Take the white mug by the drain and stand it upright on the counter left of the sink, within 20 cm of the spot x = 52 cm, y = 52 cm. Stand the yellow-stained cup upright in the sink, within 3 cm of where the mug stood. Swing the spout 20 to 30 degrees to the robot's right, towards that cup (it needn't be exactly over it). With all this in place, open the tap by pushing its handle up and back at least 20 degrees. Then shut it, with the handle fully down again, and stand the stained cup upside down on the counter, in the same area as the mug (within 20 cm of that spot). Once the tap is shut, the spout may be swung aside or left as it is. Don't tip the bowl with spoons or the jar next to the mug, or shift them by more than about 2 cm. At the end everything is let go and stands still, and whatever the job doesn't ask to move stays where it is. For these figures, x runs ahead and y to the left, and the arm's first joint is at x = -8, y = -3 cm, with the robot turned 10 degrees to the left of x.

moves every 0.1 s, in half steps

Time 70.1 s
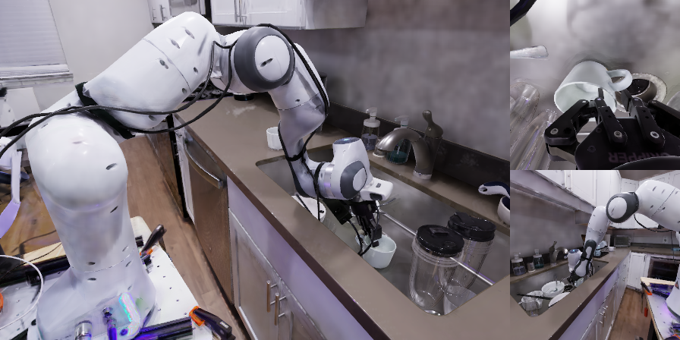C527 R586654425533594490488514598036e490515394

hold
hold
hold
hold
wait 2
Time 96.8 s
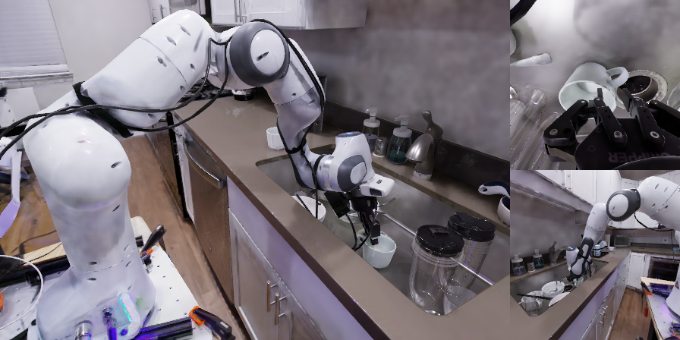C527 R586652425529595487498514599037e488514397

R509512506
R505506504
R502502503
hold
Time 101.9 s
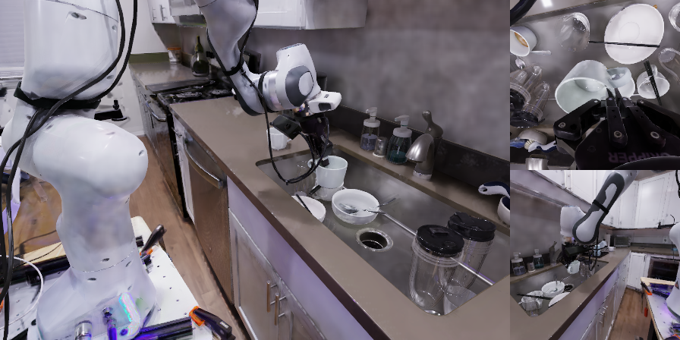C527 R547596448534594501470510595006e454470382

R453476549498472497494
R452476554500470496494
R453476556500470496494
R445478563501466494494
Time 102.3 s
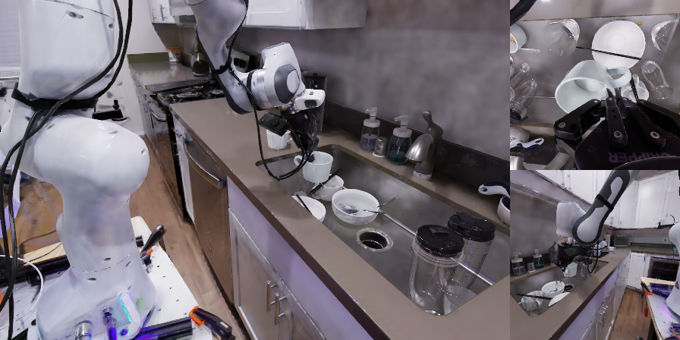C527 R539596455534594504461510592006e451470382

R458478553502472496494
R455478557502470496494
R454478558501470494494
R447476566501468494494
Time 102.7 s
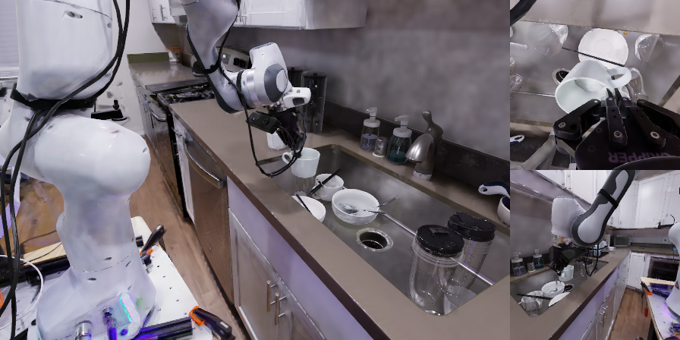C527 R528596464533594508449510586006e449469383

R457478556501472494494
R456478558502470496494
R455478559502470496494
R447478566504468495494
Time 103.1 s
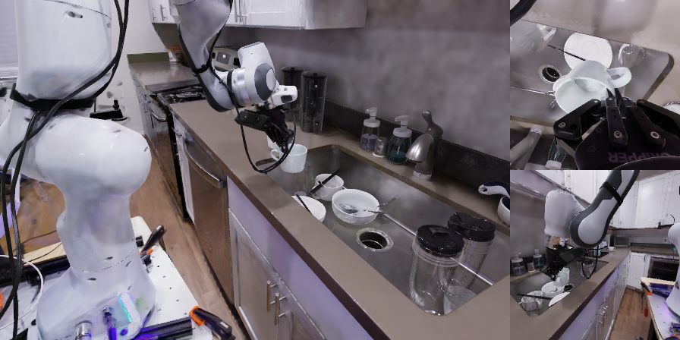C527 R519596472531594512440510579006e447469384

R458478557504472495494
R456478561504472495494
R454478562501470494494
R448480571501468494494
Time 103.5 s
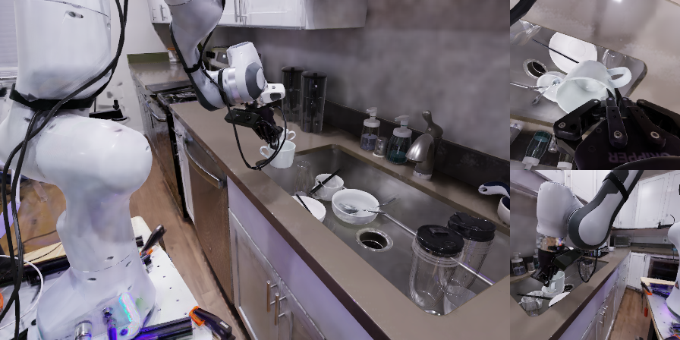C527 R510596479530594516431509572006e446469385

R460480563501472494494
R460480568503472493494
R462480574503470493494
R455480583504468495494
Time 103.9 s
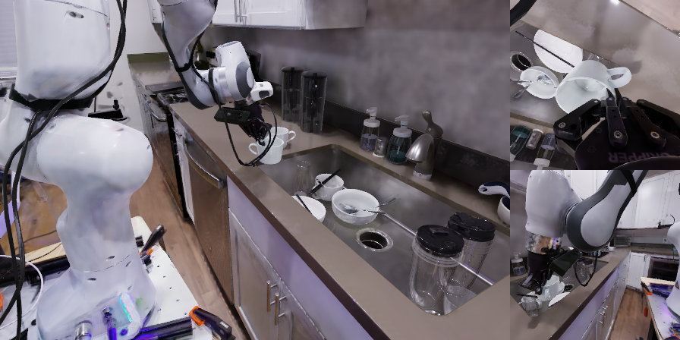C527 R500595486528594520423509564006e444469386

R467482575504472495494
R465486579504472495494
R463490583504470495494
R454492591502468496494
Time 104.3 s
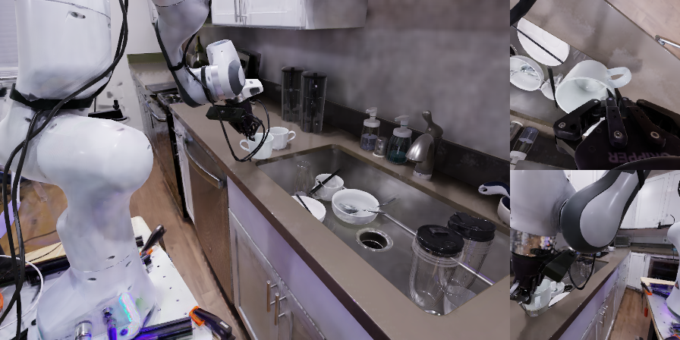C527 R493594492526594523417509555006e443470387

R463492580502474496494
R463500583502476496494
R467506578502476496494
R468510577503476498494
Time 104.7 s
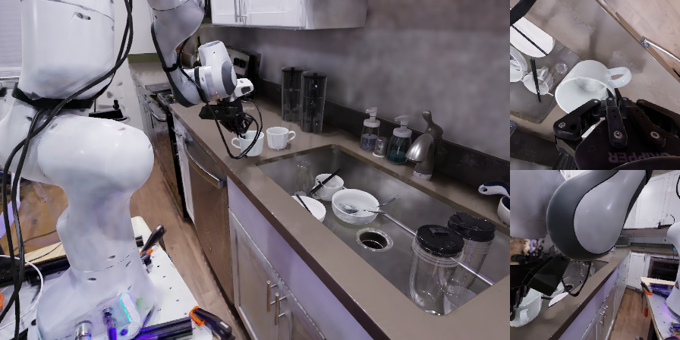C527 R483596501523594526411510545006e442472391

R481506567503480498494
R490512559503486498494
R497514552505488497494
R501516549505490497494
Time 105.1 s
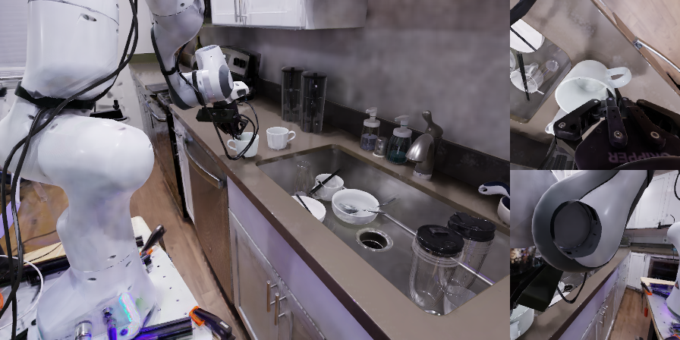C527 R479599505522594526409509541006e442474394

R501516547505490497494
R506512543504492495494
R511508540504492495494
R515508538504494495494
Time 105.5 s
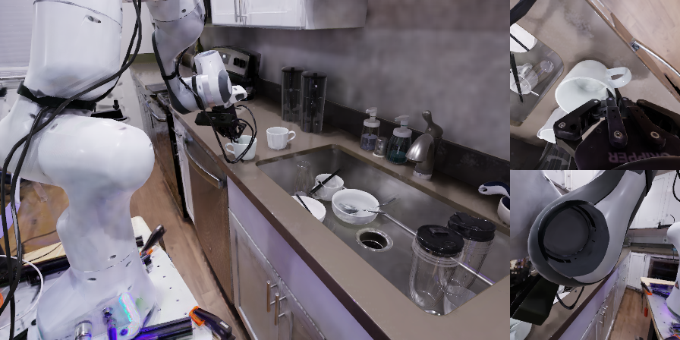C527 R477603506521594527408509539006e442476397

R518508536504494495494
R519508533506494494494
R519504533506494494494
R517504530504496495494
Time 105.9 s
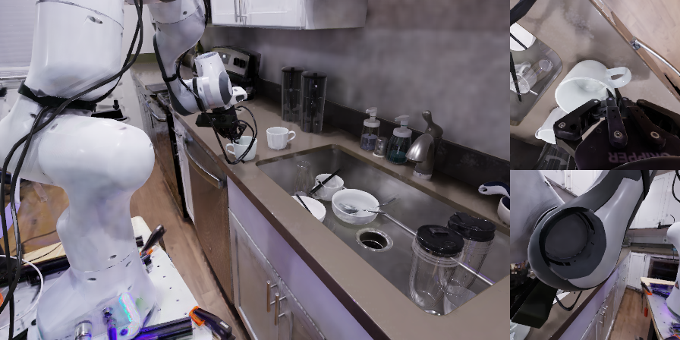C527 R477603507521594527408509539006e443476398

R515504528504496495494
R515504528502496496494
R515504528502496496494
R515504528502496496494
R513504525
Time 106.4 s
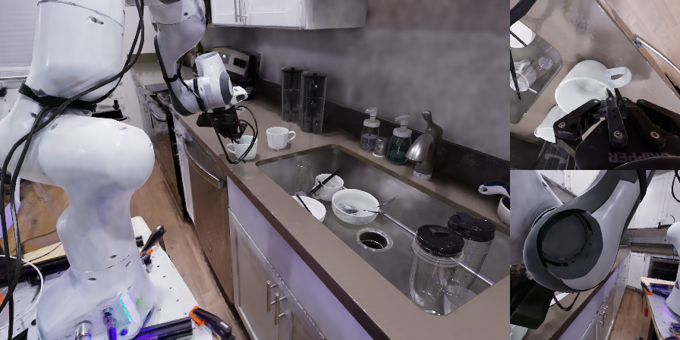C527 R477603508521594528408510538006e443477399

R512504519
R506504510
R504504502
R501504497
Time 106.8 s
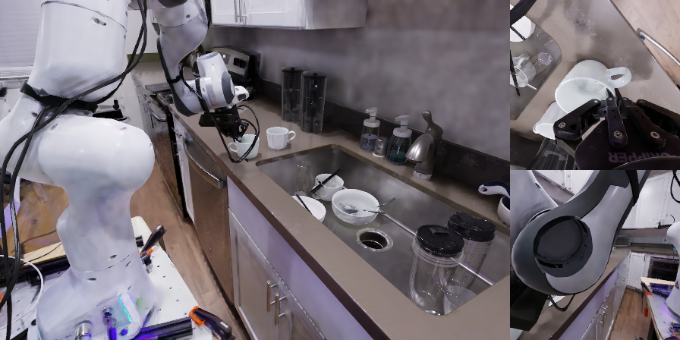C527 R479603511522593529408511537007e443478400

R498504494
R498504494
R498504494
R498500497500500500530
R500496500500500500530
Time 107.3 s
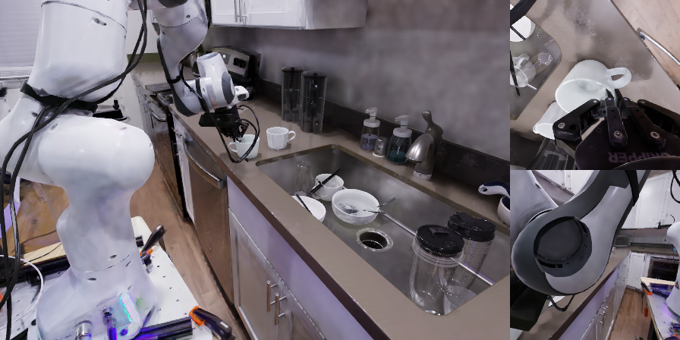C527 R479604511522593529408511537013e443478400

R500496500500500500528
R499492503500500500519
R491444489499510498511
R482400476498520497500
